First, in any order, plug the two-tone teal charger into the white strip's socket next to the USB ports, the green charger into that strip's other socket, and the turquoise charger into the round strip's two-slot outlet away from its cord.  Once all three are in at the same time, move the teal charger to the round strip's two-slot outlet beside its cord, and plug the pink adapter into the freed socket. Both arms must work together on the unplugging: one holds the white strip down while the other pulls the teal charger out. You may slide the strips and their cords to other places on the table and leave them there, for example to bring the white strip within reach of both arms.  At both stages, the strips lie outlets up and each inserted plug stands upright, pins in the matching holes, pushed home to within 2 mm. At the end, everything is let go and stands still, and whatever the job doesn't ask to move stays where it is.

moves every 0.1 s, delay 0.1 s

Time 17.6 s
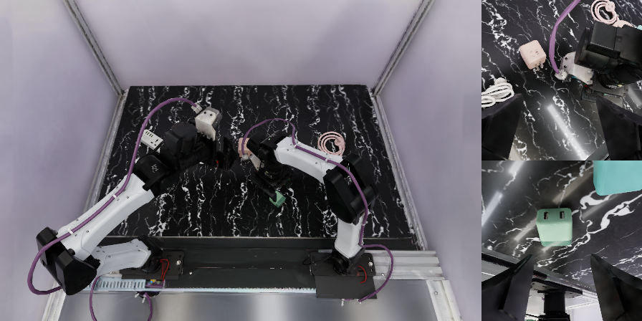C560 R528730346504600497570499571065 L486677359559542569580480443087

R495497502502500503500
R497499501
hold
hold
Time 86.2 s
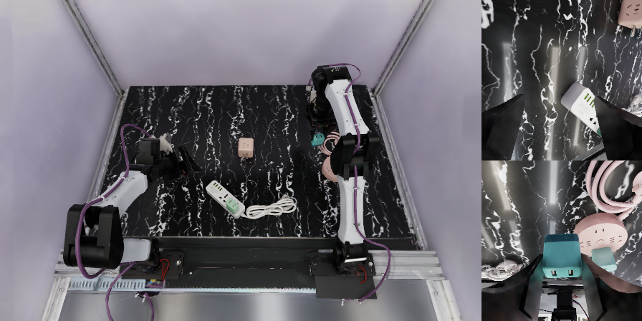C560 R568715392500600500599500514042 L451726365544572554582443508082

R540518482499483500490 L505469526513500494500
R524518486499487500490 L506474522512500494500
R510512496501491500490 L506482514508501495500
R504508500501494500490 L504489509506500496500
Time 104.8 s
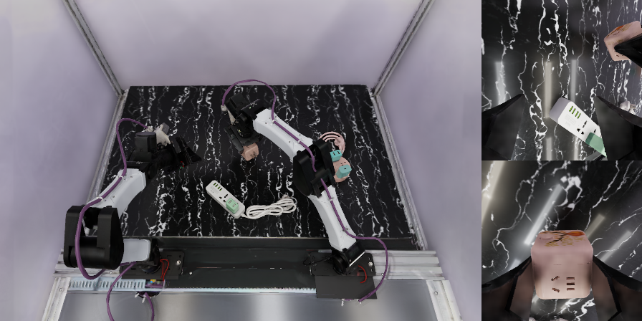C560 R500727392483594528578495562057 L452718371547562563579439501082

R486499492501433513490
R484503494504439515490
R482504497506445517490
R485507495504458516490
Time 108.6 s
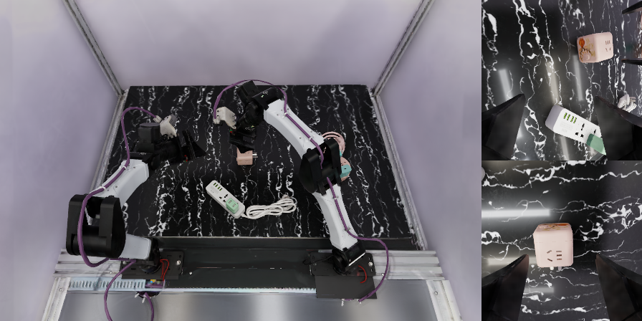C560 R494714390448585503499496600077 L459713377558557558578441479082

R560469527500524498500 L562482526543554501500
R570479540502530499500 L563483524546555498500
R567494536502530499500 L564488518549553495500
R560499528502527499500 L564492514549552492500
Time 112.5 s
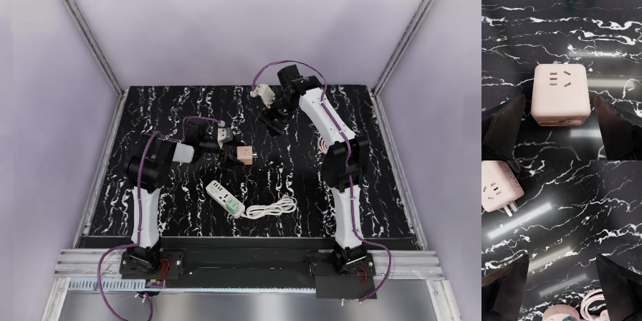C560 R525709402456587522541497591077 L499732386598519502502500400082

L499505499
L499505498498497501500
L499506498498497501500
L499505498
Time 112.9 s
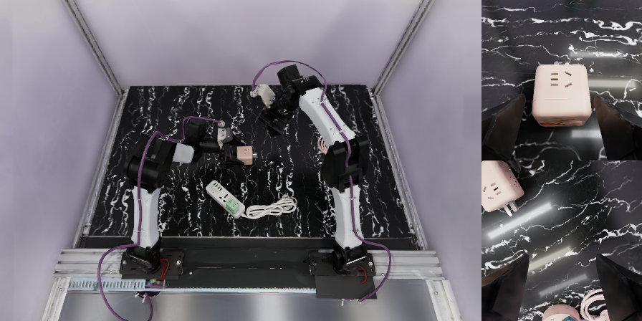C560 R525709402456587522541497591077 L498732386598519503502500400082

L500502500
hold
hold
hold
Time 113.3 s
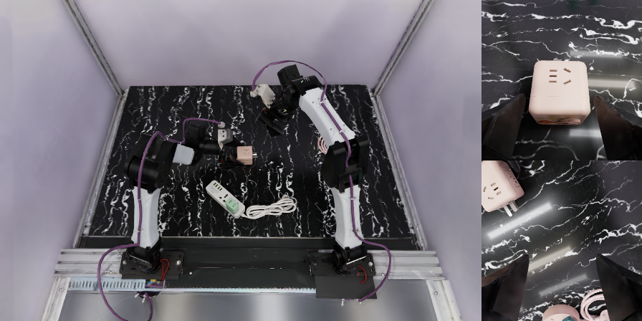C560 R525709402456587522541497591077 L498733386598520504504499400082

hold
hold
L500500499500501500460
L500500499500501500460
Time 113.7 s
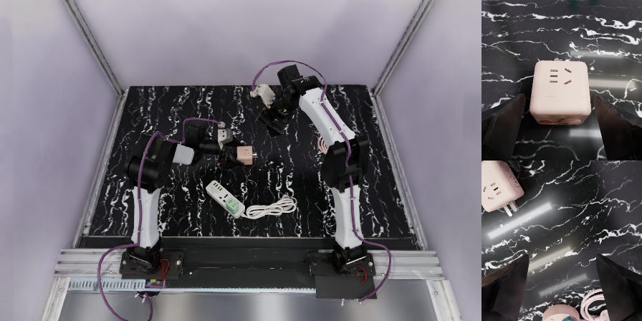C560 R525709402456587522541497591077 L498733386598520504505499400076

L500500499500501500471
L500500499500501500485
L500489500499500500485
L501479500497499501485
L502470500484494504490
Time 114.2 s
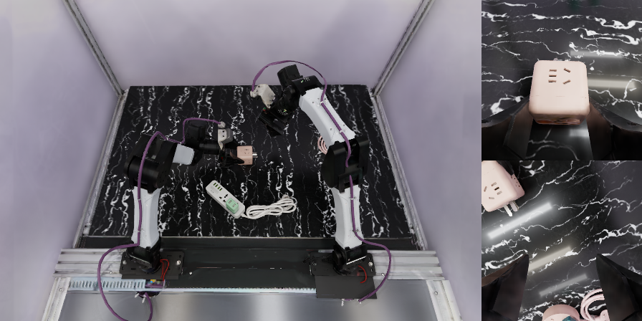C560 R525709402456587522541497591077 L498733386598520504505499400057

L503461500472489508490
L504454497460483511490
L503449494454478514490
L498452486449474516490
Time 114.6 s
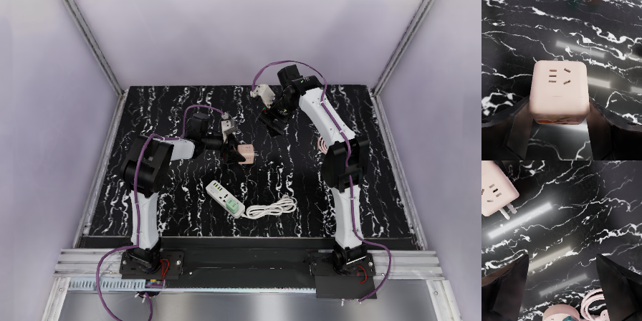C560 R525709402456587522541497591077 L500727385595529507515473405057

L494458479446471518490
L490465471445468520490
L486468465445466521490
L483468460448464522490
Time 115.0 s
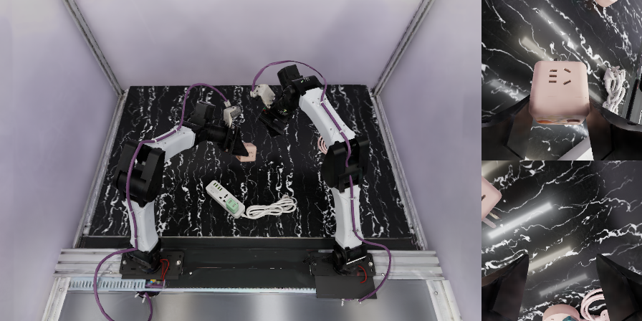C560 R525709402456587522541497591077 L500718381586551510544438435057

L480467458450462523490
L476467456453460525490
L474469455456459527490
L469474453459457530490
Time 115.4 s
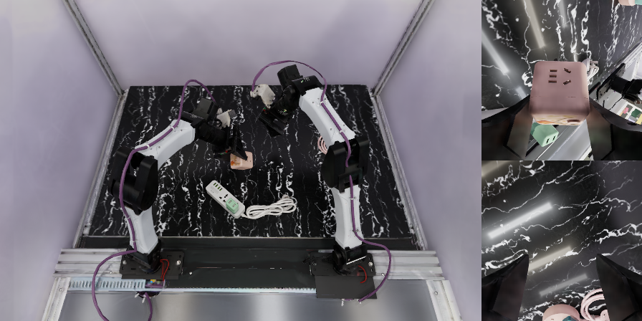C560 R525709402456587522541497591077 L495712370567574506574433488057

L466478451461456532490
L462486452465456534490
L459491454469456536490
L463504465478460532490
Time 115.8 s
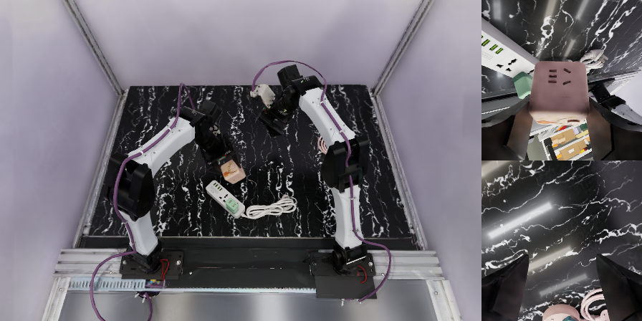C560 R525709402456587522541497591077 L487710357541591495585464539057

L468514475485465529490
L475519482491475521490
L479520484492483516490
L485510489496490509490
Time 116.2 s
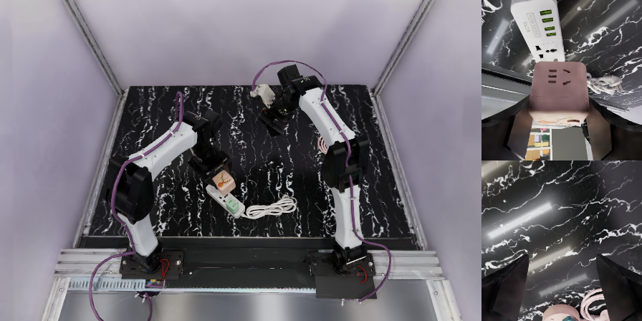C560 R525709402456587522541497591077 L480716350518597487575494566057

L491501494499494505490
L494496497500497503490
L496494498501498502490
L496494498
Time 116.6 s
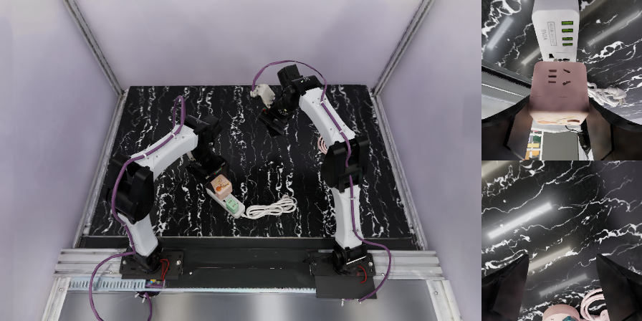C560 R525709402456587522541497591077 L478719348514598485571500570057

L496494497
L497494497
L497494497
L498495497
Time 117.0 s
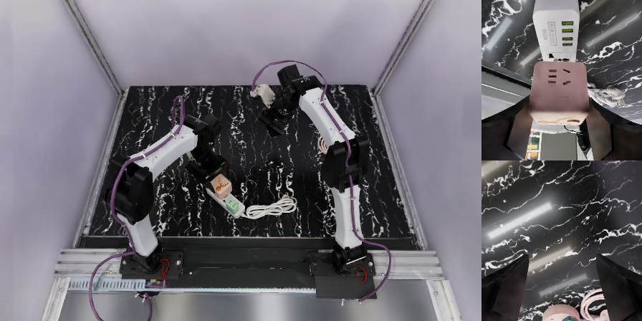C560 R525709402456587522541497591077 L477719348514598486570500571057

L498498497
hold
hold
hold
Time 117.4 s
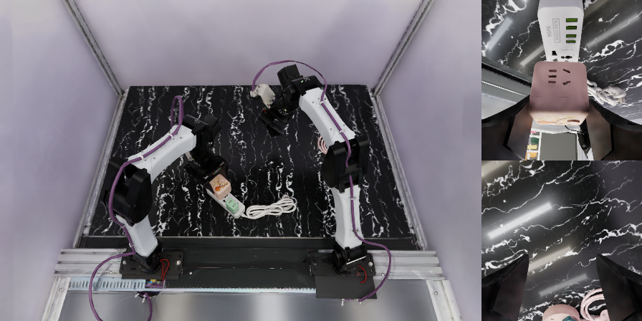C560 R525709402456587522541497591077 L477718347513598486570501571057

hold
L503503497500499500490
L505506495499497500490
L506508493499497500490
L506508496500496500490
L506507500501496500490
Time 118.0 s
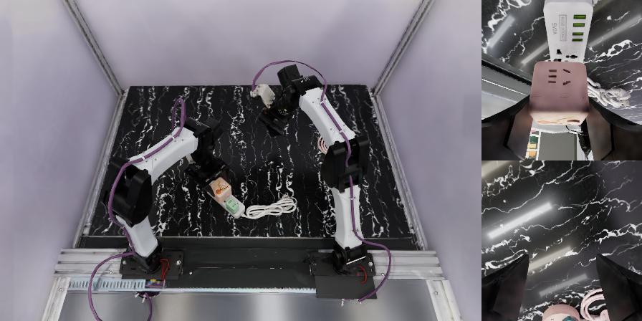C560 R525709402456587522541497591077 L477719345512598484569503572057

L506505502502497499490
L505504503502498499490
L504503503
L503502503
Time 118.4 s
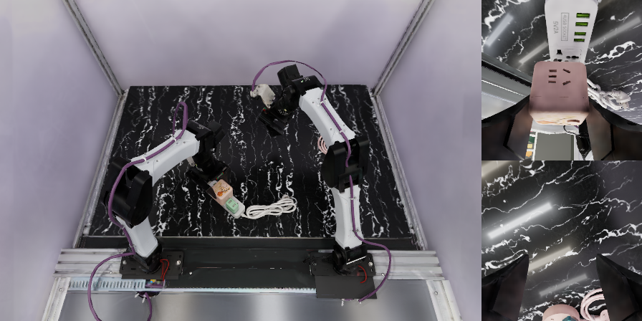C560 R525709402456587522541497591077 L478720344512598484568504573057

L502501503
L502501503
L502501503
L502501502
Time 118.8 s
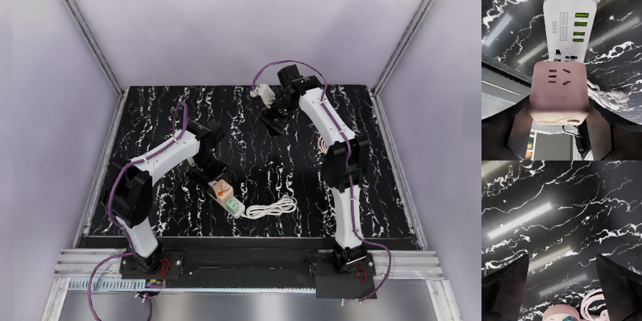C560 R525709402456587522541497591077 L479721344512598485567503574057

L501501502
hold
hold
hold
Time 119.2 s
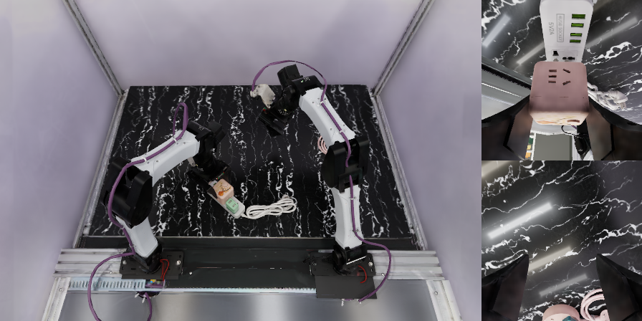C560 R525709402456587522541497591077 L479721345513598486567502574057

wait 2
L500502499
L500504499499500501490
L499506499
L500506499498500501490
L500508499497500502490
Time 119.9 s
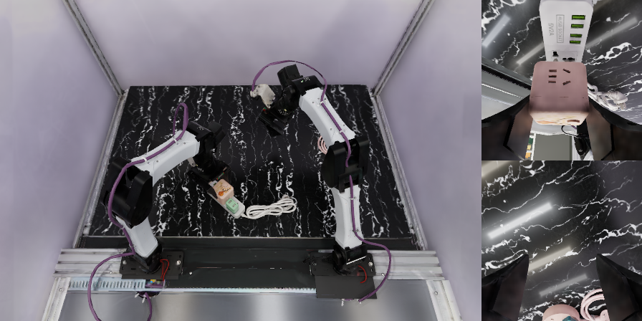C560 R525709402456587522541497591077 L479721345513598486567502574057

L500509499497500502490
L499518500499500502490
L497526500500500502490
L494530500500500504490
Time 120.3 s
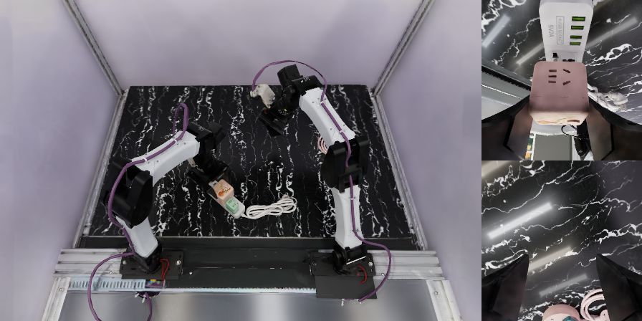C560 R525709402456587522541497591077 L479723344513598486567502574057

L493526502500500506490
L490524504501500508490
L486529503500500511490
L485530503500500511490
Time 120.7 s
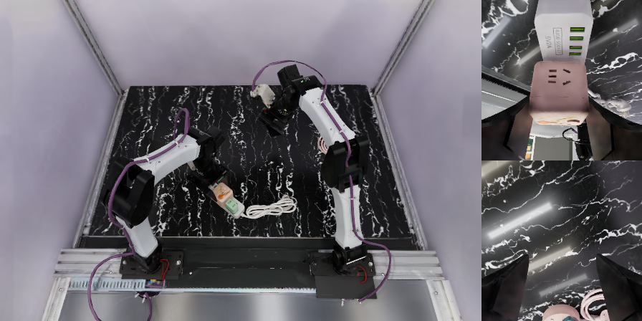C560 R525709402456587522541497591077 L478726344512598486567502574057

L485527503500500511490
L485526502499500511490
L485526502499500511490
L491518502499500507490
L497509501499500503490
L499505501499500502490
L501502501499500500490
L501503501
L501503501
L501503502
L501503502
L501503502
L501503502
L501503502
L501503501
L501503501
L500503501
L500503501
L501503501
L501503501
L500503501
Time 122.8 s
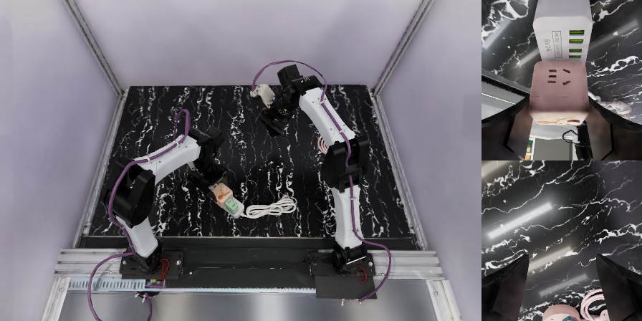C560 R525709402456587522541497591077 L478727344512598486567503574057

L500502501
L500502501
L501502500
L501502500
hold
L500501500
L500501500500500500517
L500501500500500500517
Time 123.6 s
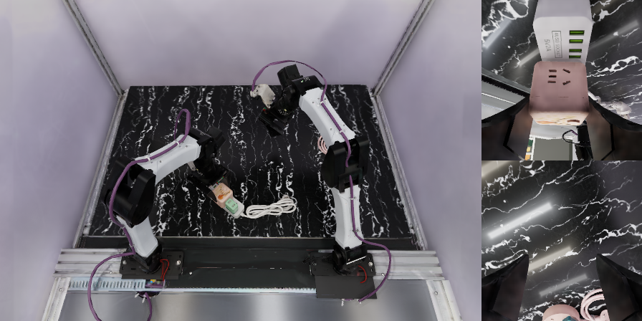C560 R525709402456587522541497591077 L478727344511598486567503574058

L500501500500500500515
L499497498
L498495497
L498495497
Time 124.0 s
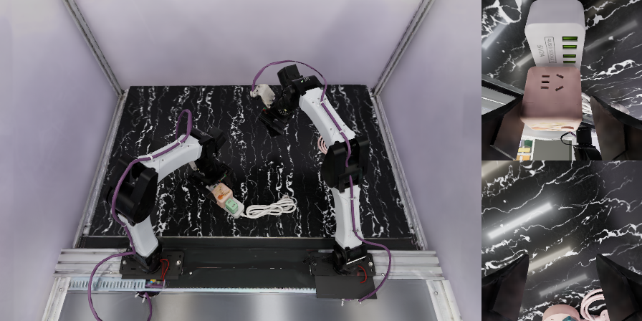C560 R525709402456587522541497591077 L479729345512598486567502574073

L498495497
L498495497
L498495497
L499486497
L499478498
L500469500
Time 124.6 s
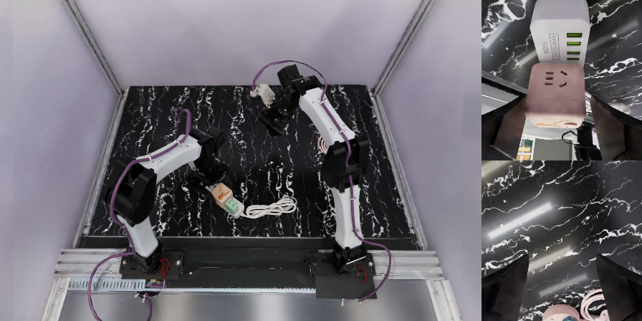C560 R525709402456587522541497591077 L478727344511598485567503574073

L502461502
L499456498
L495454492
L490455483
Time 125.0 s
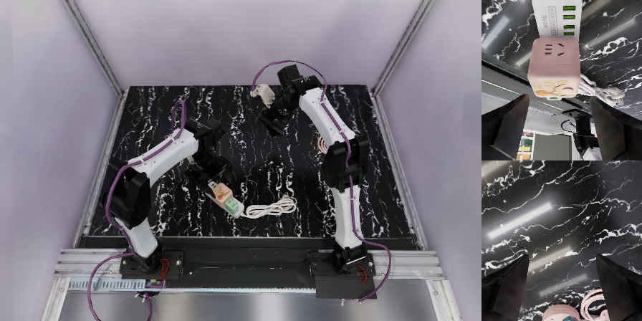C560 R525709402456587522541497591077 L479716345513598487567501574073

L486457478
L486470478
L488481481
L493492488
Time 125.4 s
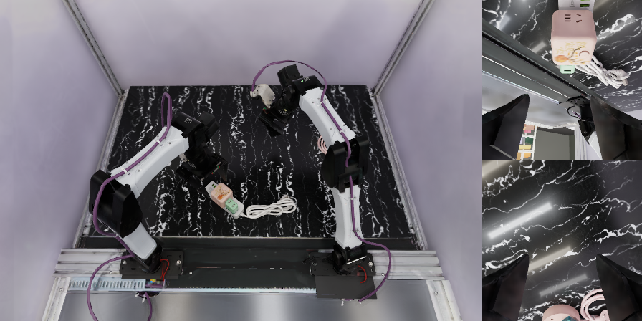C560 R525709402456587522541497591077 L475704339513598488567501574073

L497498495
L499501498
hold
hold
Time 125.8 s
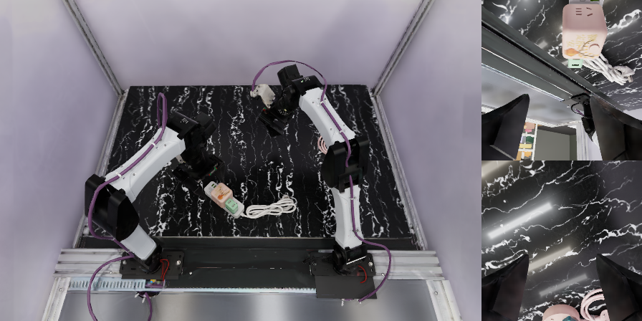C560 R525709402456587522541497591077 L474702337512598487567502574073

L501502500
L501502500
L501502501
hold
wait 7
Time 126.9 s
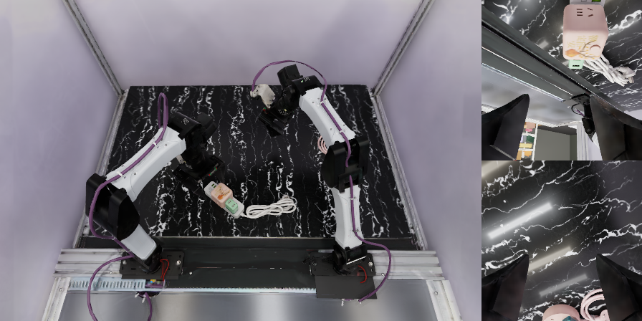C560 R525709402456587522541497591077 L474703337512598486567503574073

hold
hold
hold
hold
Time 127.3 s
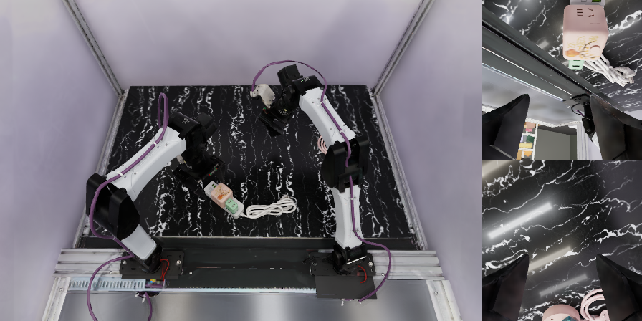C560 R525709402456587522541497591077 L474703337512598486567503574073

hold
hold
hold
hold
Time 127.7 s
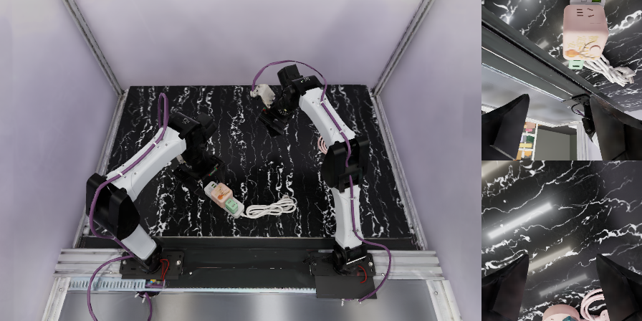C560 R525709402456587522541497591077 L474703337512598486567503574073

done
